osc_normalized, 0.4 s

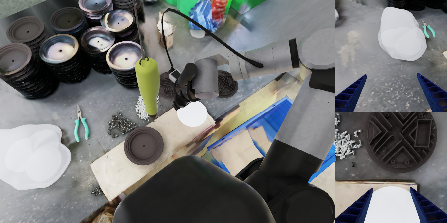R 382 -306 21, 31 1 -95, 5 -100 0, 76. L 343 416 157, 76 -31 -57, -38 -93 0, 103. Camera 120 -27 746, 33 -25 -91, -60 -80 0

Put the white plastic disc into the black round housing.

[-0.001, -0.001, -0.029, 0.000, 0.000, 0.000, -0.46, 0.000, 0.000, 0.000, 0.000, 0.000, 0.000, -1.00]
